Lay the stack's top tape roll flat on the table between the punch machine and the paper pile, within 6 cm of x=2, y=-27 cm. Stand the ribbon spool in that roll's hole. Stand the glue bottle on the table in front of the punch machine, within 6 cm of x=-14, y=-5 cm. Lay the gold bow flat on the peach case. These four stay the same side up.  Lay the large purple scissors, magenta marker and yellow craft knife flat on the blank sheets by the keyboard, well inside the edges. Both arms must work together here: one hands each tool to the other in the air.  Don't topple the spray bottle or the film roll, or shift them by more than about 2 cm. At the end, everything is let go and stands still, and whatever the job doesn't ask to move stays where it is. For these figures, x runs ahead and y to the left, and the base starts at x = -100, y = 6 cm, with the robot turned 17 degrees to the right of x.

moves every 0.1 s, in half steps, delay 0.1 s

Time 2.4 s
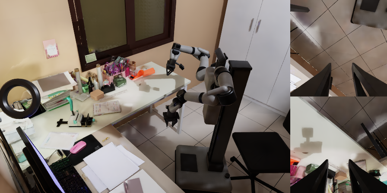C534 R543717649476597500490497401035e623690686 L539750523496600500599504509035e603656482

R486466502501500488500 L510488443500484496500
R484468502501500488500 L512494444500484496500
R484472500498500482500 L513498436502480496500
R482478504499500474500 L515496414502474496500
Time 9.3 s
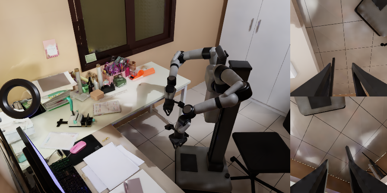C534 R540751558502600497472498404035e566676644 L545747474500600500584500555035e619649481

R498500496e497494490
hold
R496498498
R496498498
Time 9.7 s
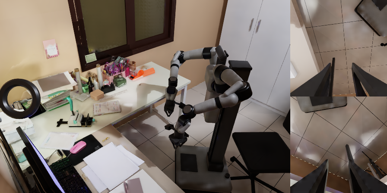C534 R541752557500600499474499403035e566675642 L545747474500600500584500555035e619649481

hold
hold
hold
hold
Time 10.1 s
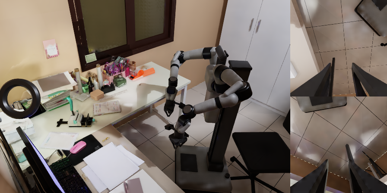C534 R540752557500600499473499404035e566675642 L545747474500600500584500555035e619649481

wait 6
B505500501
B510500502
B515500502
B518500503
B519500503
B519500503
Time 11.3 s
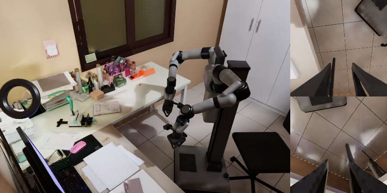C534 R538752557500600499474499404035e563675642 L543747474500600500583500555035e617649481

B519500503
B519501503
B519501503
B519501503
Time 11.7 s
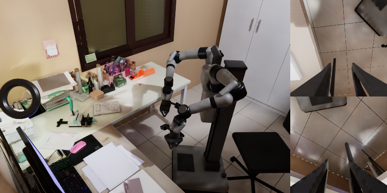C534 R532752557500600499474499403035e557675642 L538747474500600500583500556035e612649482

B520501503
B520501503
B520501503
B519501503
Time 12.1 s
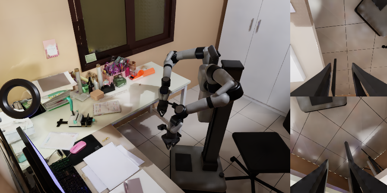C534 R528752557500600499475499403035e552675642 L535747474500600500583500556035e609649482

B519501503
B519501503
B519501503
B519501503
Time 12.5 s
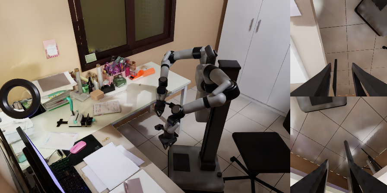C534 R523752557500600499476499403035e546675642 L530747474500600500582500557035e604649482

B519501503
B519501503
B519501503
B519501503
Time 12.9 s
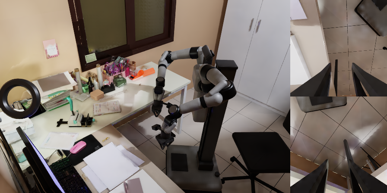C534 R518752556500600499476499403035e541675642 L526747474500600500582500558035e600649483

B520502503
B520502502
B520502503
B519501503
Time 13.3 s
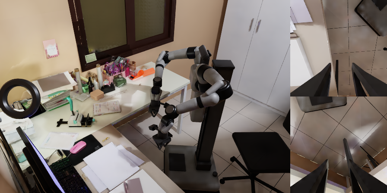C534 R513752556500600499477499403035e536675642 L521747474500600500581500558035e595649483

B519501503
B519501503
B519501503
B519501503
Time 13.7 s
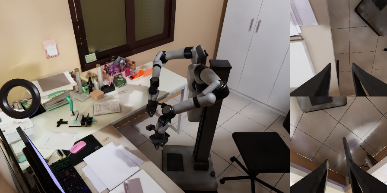C534 R508752556500600499477499403035e530675642 L517747473500600500581500558035e591649483

B519501503
B519501503
B519501503
B520501503
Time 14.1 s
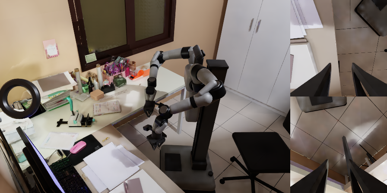C534 R504752556500600499478499402035e525675642 L513747473500600500581500559035e587649483

B520501503
B520502503
B519502503
B519502503
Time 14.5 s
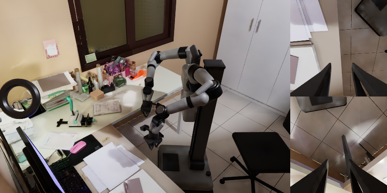C534 R499752555500600499479499402035e520675641 L509747473500600500580500560035e582649484

B519501503
B519501503
B519501502
B519501502
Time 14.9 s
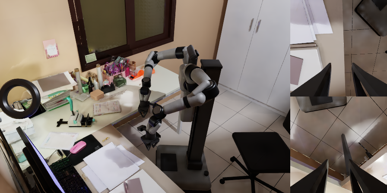C534 R494752555500600499479499402035e514675641 L504747472500600500580500560035e578649484

B519501503
B519501503
B520501503
B520501503
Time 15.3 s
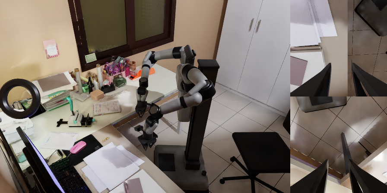C534 R489752554500600499480499402035e509675641 L500747472500600500580500560035e574649484

B520501503
B519501503
B519501503
B519501503
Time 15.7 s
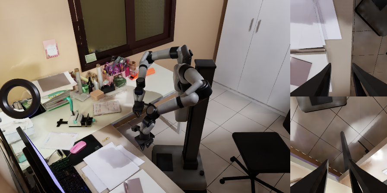C534 R485752554500600499480499402035e504675641 L496747472500600500579500561035e569649484

B519502503
B519502503
B519502503
B520501503
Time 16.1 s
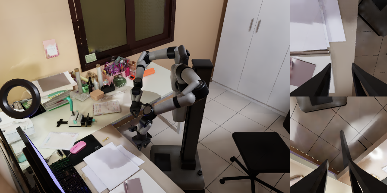C534 R480752553500600499481499402035e499675640 L492747471500600500579500561035e565649484

B520501503
B520501503
B519501503
B519501503
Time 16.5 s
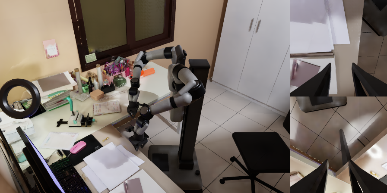C534 R475752553500600499482499402035e493675640 L487747471500600500578500562035e561649484

B519501503
B519501503
B519501503
B519501503
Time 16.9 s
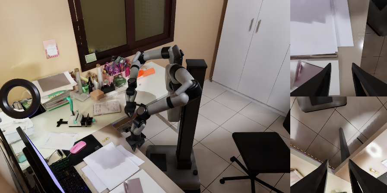C534 R471752552500600499482499402035e489675639 L484747470500600500578500562035e557649484

B519501503
B520501503
B520501503
B520501503
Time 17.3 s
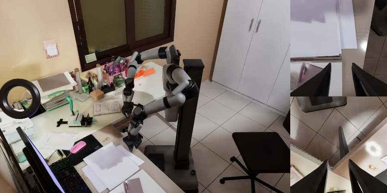C534 R466752552500600499483499401035e483675639 L479747470500600500578500563035e552649484

B520501503
B519502503
B519502503
B519502503
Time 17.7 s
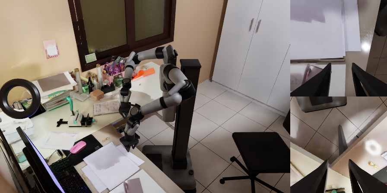C534 R461752551500600499483499401035e477675638 L475747469500600500577500563035e548649484

B519501503
B519501503
B519501503
B519501503
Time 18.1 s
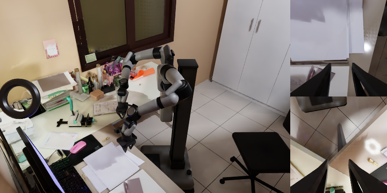C534 R457752551500600499484499401035e473675638 L471747469500600500577500564035e544649484

B519501503
B520501503
B520501503
B520501503
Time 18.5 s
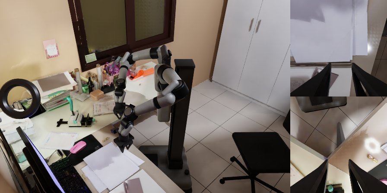C534 R452752550500600499485499401035e467675637 L467747468500600500576500564035e539649484

B519501503
B519501503
B519501503
B519501503
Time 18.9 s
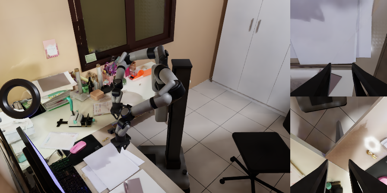C534 R447752549500600499485499401035e462675637 L462747468500600500576500565035e535649484

B520501503
B520501502
B520501503
B519501503
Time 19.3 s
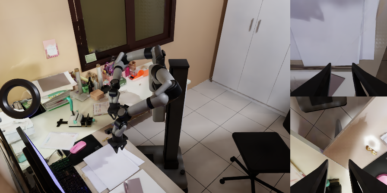C534 R442752549500600499486499401035e456675636 L458747467500600500576500565035e531649483

B519501503
B519501503
B519502503
B519502503
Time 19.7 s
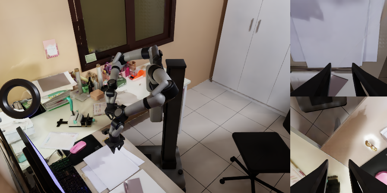C534 R437752548500600499487499401035e451675635 L454747467500600500575500566035e526649483

B519502503
B519501503
B520501503
B515501502
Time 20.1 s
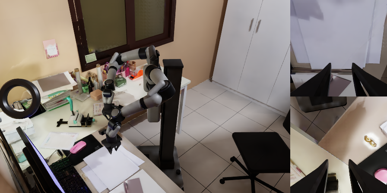C534 R433752547500600499487499401035e447675635 L450747466500600500575500566035e523649483

B510501501
B505501500
hold
hold
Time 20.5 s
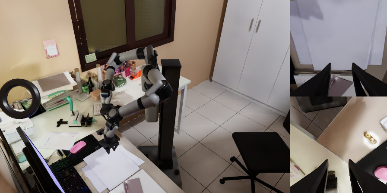C534 R430752547500600499487499401035e443675634 L447747465500600500575500566035e520649483

hold
R500502492500492500500
R499506486500484500500
R499514474500472500500
R501520466500464498500
R501522460500460498500
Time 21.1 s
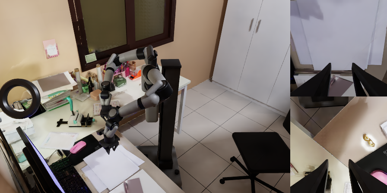C534 R429754544499600501500501400035e442676631 L447747465500600500575500566035e520649483

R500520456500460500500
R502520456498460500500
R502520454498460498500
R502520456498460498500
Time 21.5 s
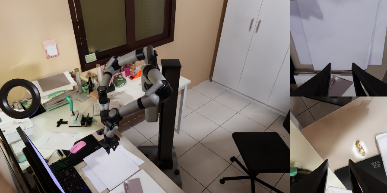C534 R428759537499600501528502404035e441681621 L447747465500600500575500566035e520649483

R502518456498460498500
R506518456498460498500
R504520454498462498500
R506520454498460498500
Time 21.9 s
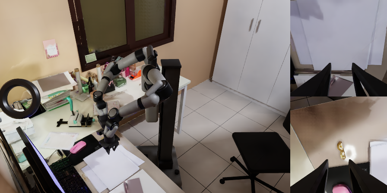C534 R427764530499600502552502415035e441685610 L447747465500600500575500566035e520649483

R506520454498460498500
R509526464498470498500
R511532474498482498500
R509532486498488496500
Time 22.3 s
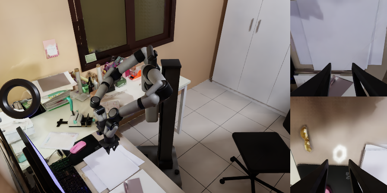C534 R427769523498600501570502429035e443689598 L447747465500600500575500566035e520649483

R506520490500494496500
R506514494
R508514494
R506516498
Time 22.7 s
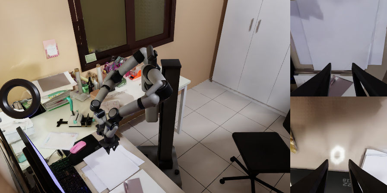C534 R427774522499600501572502431035e444692595 L447747465500600500575500566035e520649483

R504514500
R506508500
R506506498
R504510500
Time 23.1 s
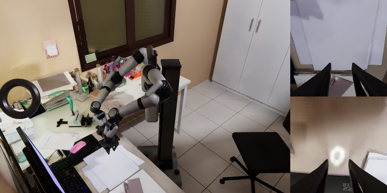C534 R427776522499600501572501431035e445693594 L447747465500600500575500566035e520649483

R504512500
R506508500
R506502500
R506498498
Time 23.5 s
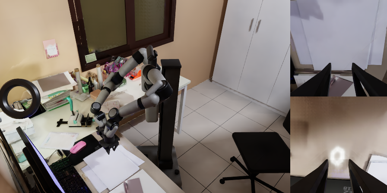C534 R427778522499600501572501431035e445694593 L447747465500600500575500566035e520649483

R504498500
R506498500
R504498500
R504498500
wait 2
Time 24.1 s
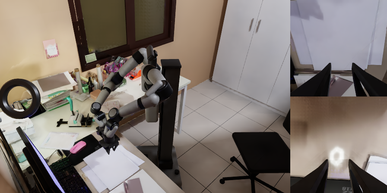C534 R427778522500600501573501431035e445694594 L447747465500600500575500566035e520649483

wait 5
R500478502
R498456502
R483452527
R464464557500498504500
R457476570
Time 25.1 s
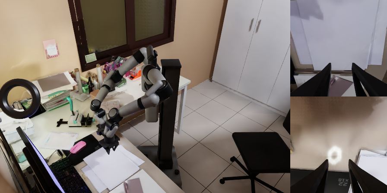C534 R428772523501600499574499433035e444691597 L447747465500600500575500567035e520649483

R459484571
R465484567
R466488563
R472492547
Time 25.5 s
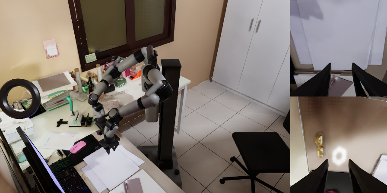C534 R422770536501600500574499433035e441689607 L447747465500600500575500567035e520649483

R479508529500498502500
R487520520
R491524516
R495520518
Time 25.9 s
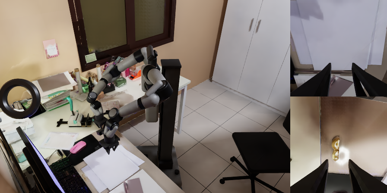C534 R418772541500600500575500433035e440689611 L447747465500600500575500567035e520649483

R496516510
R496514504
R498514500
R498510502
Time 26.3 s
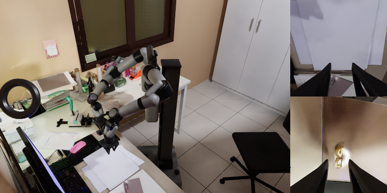C534 R417775543500600500575500434035e440692612 L447747465500600500575500567035e520649483

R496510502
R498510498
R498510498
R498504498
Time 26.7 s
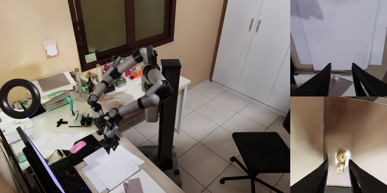C534 R417778544500600500574500433035e441694612 L447747465500600500575500567035e520649483

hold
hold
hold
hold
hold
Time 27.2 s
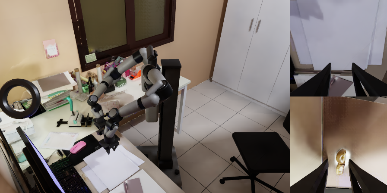C534 R417779544500600500575500433035e441694612 L447747465500600500575500567035e520649483

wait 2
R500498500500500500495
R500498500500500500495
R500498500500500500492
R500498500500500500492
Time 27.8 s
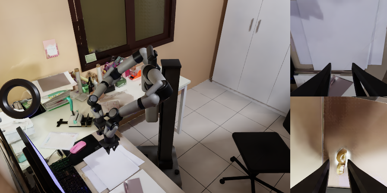C534 R417779544500600500575500433030e441695612 L447747465500600500575500567035e520649483

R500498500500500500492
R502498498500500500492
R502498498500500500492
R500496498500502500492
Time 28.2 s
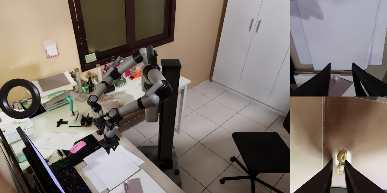C534 R417779544500600500575500433017e441695612 L447747465500600500575500567035e520649483

R500496498500502500493
R500496500500500500495
R498496502500500502494
R498498502500500502506
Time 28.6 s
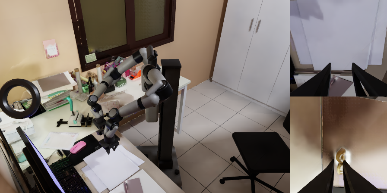C534 R417778543500600500574500433014e441695612 L447747465500600500575500567035e520649483

hold
R500484500
R500472502
R500448500
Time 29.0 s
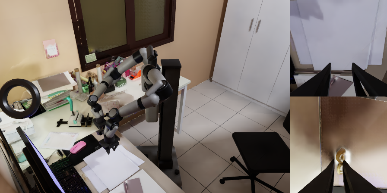C534 R418777542500600499574499433013e441693612 L447747465500600500575500567035e520649483

R494432506
R494438506
R494454506
R496480508
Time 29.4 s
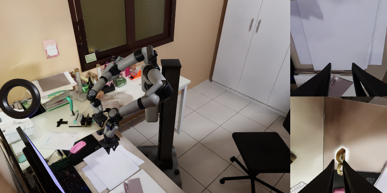C534 R418767542500600499574499433013e440687613 L447747465500600500575500567035e520649483

R498494506
R498498506
R500498504
R500498504
R500498504
R498498502
